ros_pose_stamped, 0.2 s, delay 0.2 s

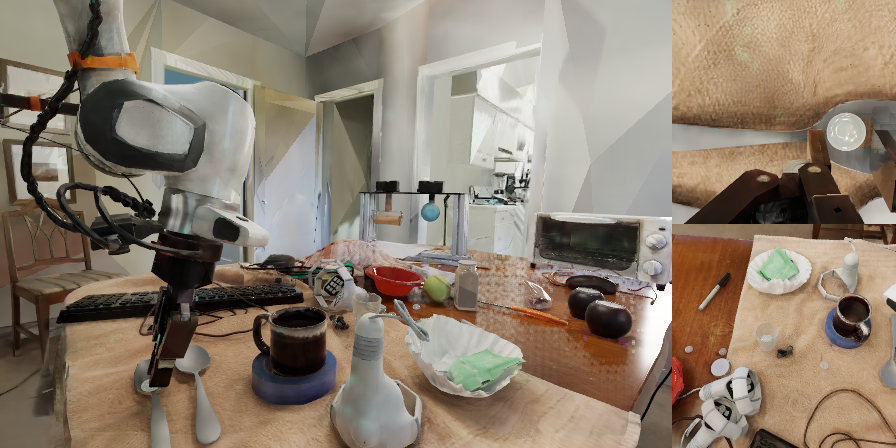R 258 10 26, -24 4 -97, 15 99 0, 24. Camera 159 -415 242, 66 74 -9, 75 -66 2
pose: {position: {x: 0.2576, y: 0.0098, z: 0.0258}, orientation: {x: -0.076, y: -0.989, z: -0.010, w: 0.124}}
gripper: {position: 0.0236}

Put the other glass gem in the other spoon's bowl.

pose: {position: {x: 0.2800, y: 0.0106, z: 0.0786}, orientation: {x: -0.076, y: -0.991, z: -0.008, w: 0.109}}
gripper: {position: 0.0301}
